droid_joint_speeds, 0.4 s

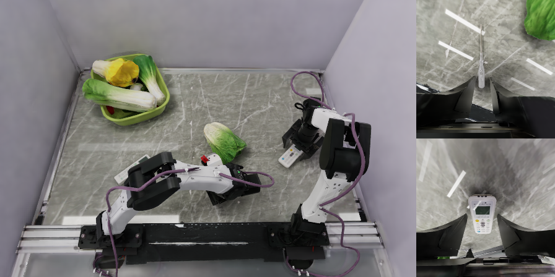R joints -11 108 66 -41 5 36, 324 -358 20, 11 -12 -99, -71 -70 0, 78. L joints -75 123 85 -61 -29 -104, 148 -42 20, 43 24 -87, 46 -89 -1, 38. Camera -191 19 969, 51 -3 -86, -1 -100 3

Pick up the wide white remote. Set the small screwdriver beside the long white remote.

[0.00, 0.00, 0.00, 0.00, 0.00, 0.00, 0.10, 0.00, 0.00, 0.01, -0.01, 0.00, 0.00, 0.55]
